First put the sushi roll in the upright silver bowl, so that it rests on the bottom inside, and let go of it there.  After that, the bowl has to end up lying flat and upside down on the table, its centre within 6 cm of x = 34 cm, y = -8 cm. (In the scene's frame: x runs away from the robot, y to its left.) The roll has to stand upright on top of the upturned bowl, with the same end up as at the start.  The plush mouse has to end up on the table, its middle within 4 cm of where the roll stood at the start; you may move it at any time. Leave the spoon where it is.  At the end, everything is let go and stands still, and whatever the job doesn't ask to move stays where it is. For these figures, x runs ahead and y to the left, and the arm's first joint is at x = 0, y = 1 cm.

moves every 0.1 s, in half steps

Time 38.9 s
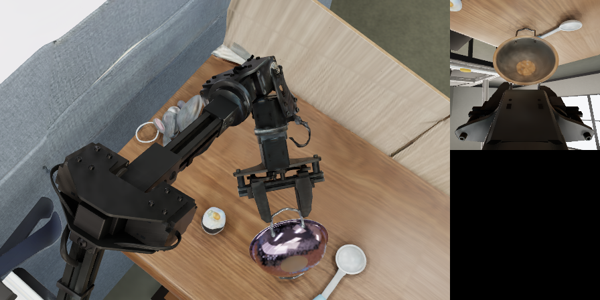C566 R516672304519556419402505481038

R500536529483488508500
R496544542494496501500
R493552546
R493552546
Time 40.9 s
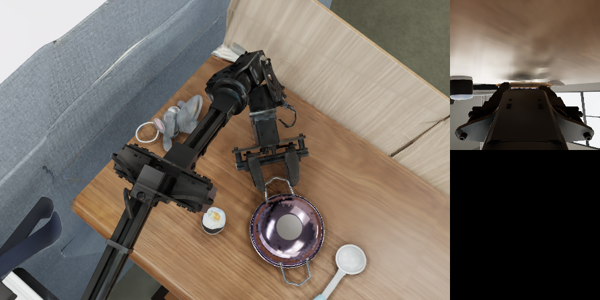C566 R516696323520551416402504478038

R495516503498498502519
R495514503498498500519
R495510503500498500513
R494510501
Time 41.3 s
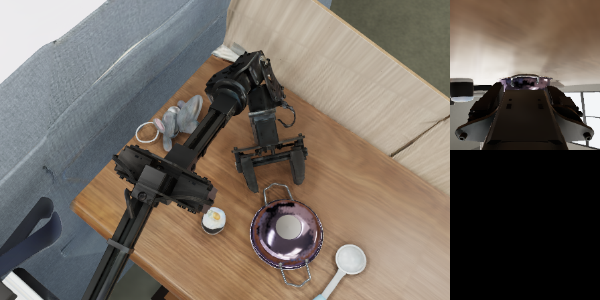C566 R516697323520551416402503478055

R496510501
R496508503
R498506500
R498506500
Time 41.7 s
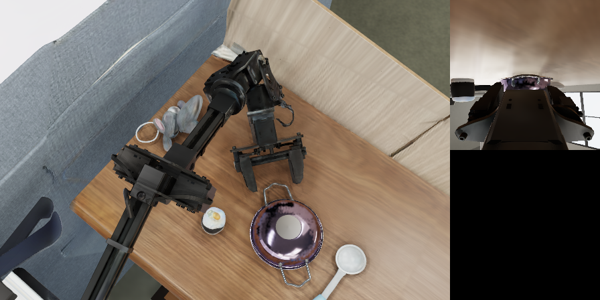C566 R515697323521551416403503478055

R500504500
R500506500
hold
hold
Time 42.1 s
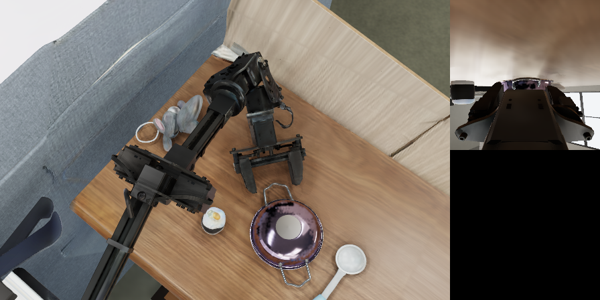C566 R515698323521551416403503478055

hold
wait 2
R499472504504502499500
R496446509508506500500
R493444506522512499500
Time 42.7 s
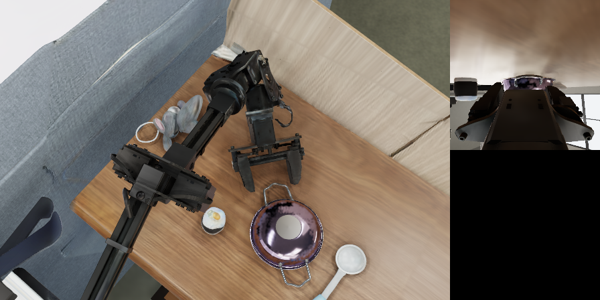C566 R514696324518554417402501480055

R488450502534516497500
R486460493538516494500
R485466485536518495500
R479472480534518497500
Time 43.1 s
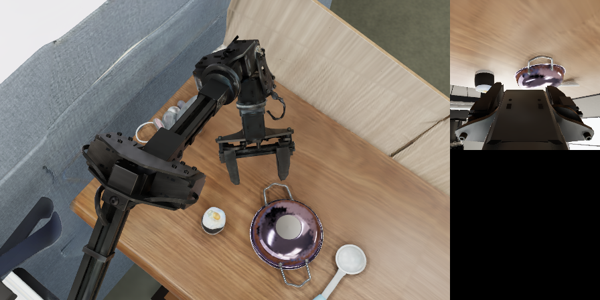C566 R509691324512570430401506489055

R479476478536518497500
R478480474536518497500
R480482473536520497500
R482484473536520497500
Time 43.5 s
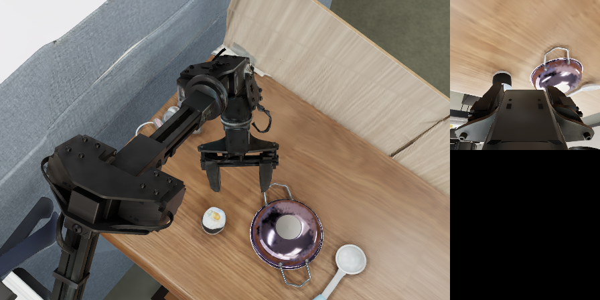C566 R502689320506587452400508502055

R480486471536520497500
R480486471536522497500
R482488473534520497500
R492490481520514498500
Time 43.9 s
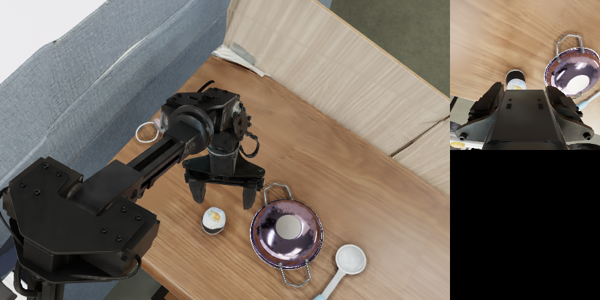C566 R497688316502596473401507515055

R494490483516512499500
R491494486522512498500
R490494482520512498500
R497492486514512497500
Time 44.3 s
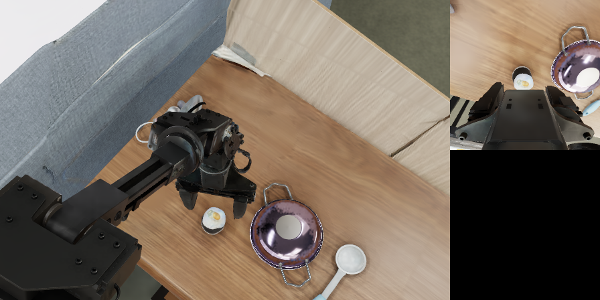C566 R495688313501599485402505521055

R500498490514512497500
R500504492518512498500
R498506490520512498500
R498506490518512498500
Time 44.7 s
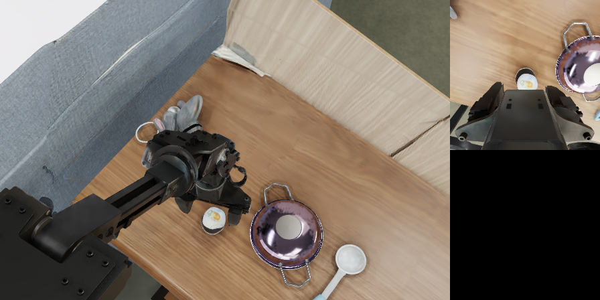C566 R493690312501600497404502528055

R502500491510506500500
R505496495
R507494496
R505494497
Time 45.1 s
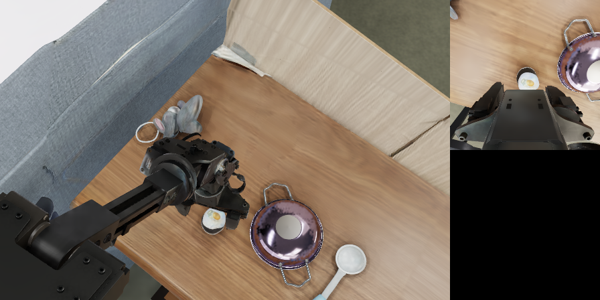C566 R493691312501600499405501530055

R505494497
R506494499
R504496499
hold
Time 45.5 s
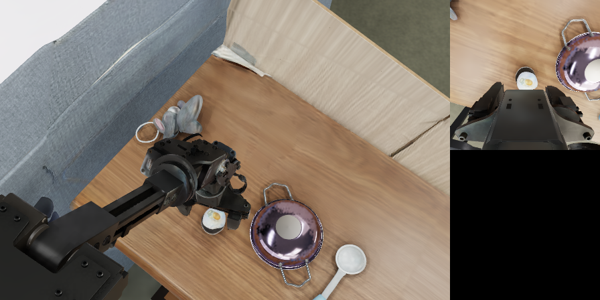C566 R493690312501600500405501530055

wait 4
R501522504
R499544506
R499552504
R495552497
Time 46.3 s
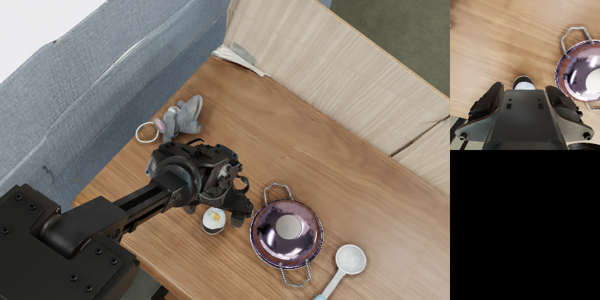C566 R495695313503600503405502530055

R495540497
R495532497
R495520497498502500462
R495512497498502500462
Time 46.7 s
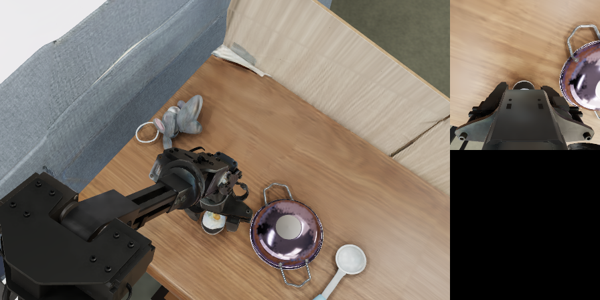C566 R495699313503600503405502530044

R496506499498500500474
R498506498498500500492
R498506498
R498506498
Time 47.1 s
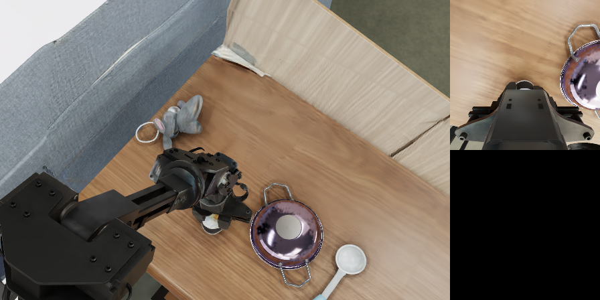C566 R494699313503600503405502531022

hold
R500478498498500500506
R500452498498502500500
R527432494500512500500
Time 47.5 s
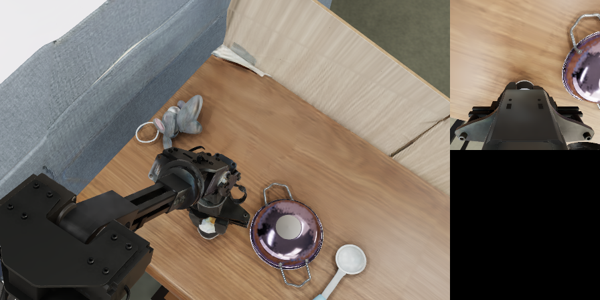C566 R493697311500600498405500532022

R556422497504520497500
R574438493505522497500
R580456490505522497500
R571470487502520500500
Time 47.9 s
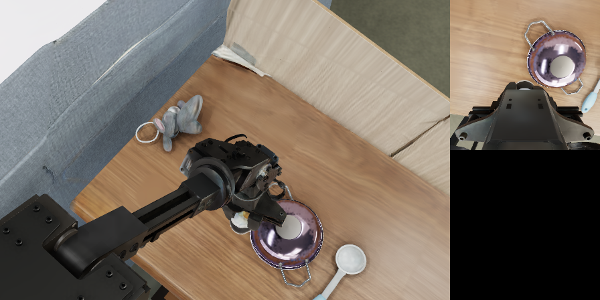C566 R506687309501600499411502545022

R560482492502514500500
R549490492502512500500
R539496492500510500500
R531498494500508502500
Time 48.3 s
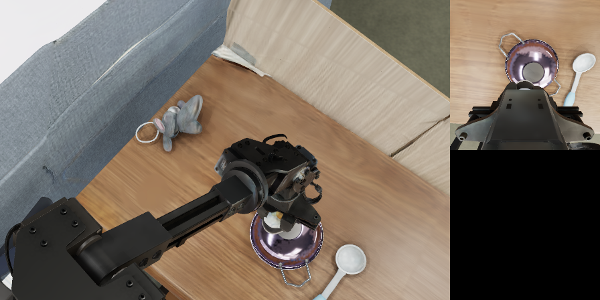C566 R514684309503600500414502552022

R525496495
R516502497500504500500
R508508498
R504512499
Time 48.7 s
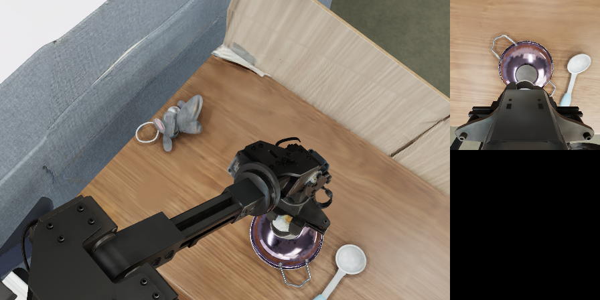C566 R517686308502600499416502554022

R504512499500502500500
R504510499502504500500
R504508499
hold
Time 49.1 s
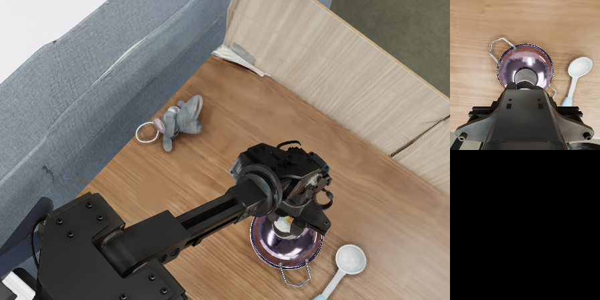C566 R518688308503600500416502554022

hold
R502496500
R502496500
hold
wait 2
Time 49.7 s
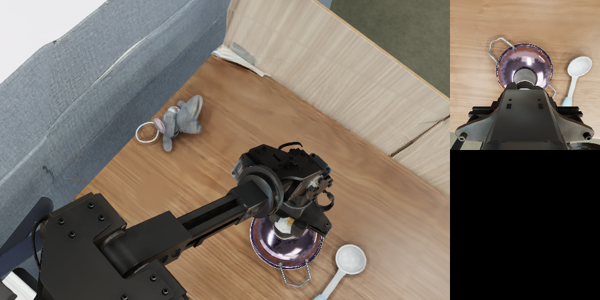C566 R518688308502600500416502555022

hold
R501502506
R502508510
R500512512
R498512511
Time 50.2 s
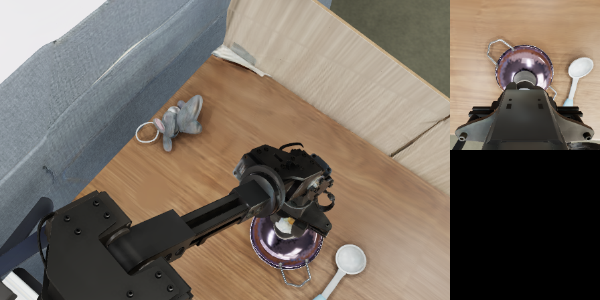C566 R518689308502600500417502556022

R498512509
R499512506
R499512504498500500533
R496508503498500500533
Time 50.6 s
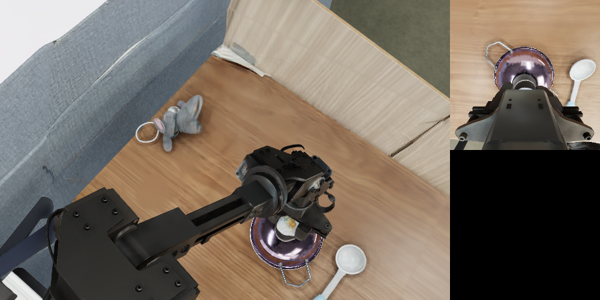C566 R519691309502600500418502557040

R498502502500498500522
R498502502500498500505
hold
R496502503
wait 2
R500480500
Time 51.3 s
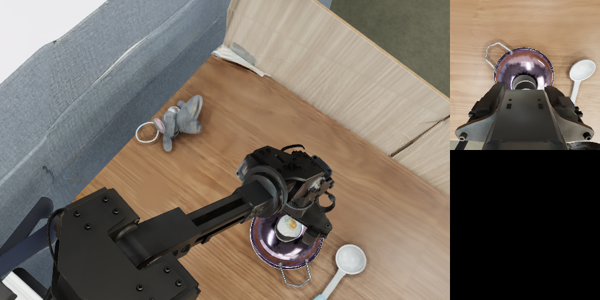C566 R519691309502600500418502557053

R500458500
R500432500
R502414502
R505436505
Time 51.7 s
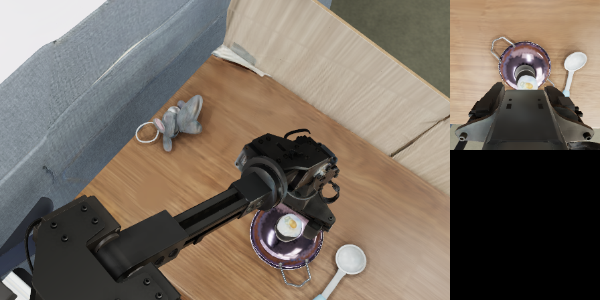C566 R518683308500600498418501557053

R505472503
R500492498
R500494500
R500496498
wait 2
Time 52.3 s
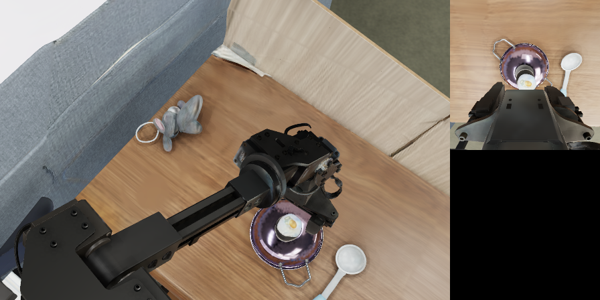C566 R518680309501600499418501557053

hold
hold
hold
hold
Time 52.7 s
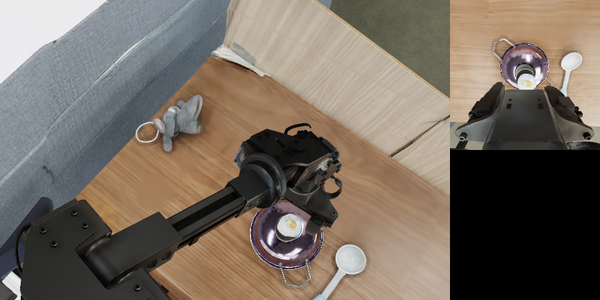C566 R518680309501600499418501557053

hold
hold
hold
hold
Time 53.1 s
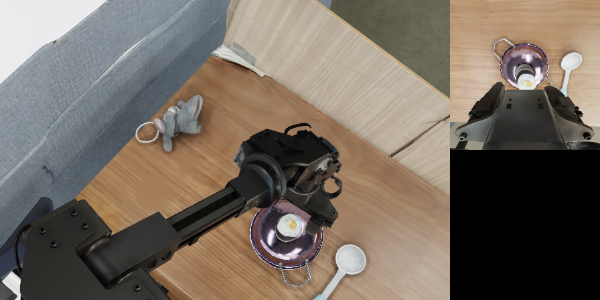C566 R518680309501600499418501557053

hold
hold
hold
hold
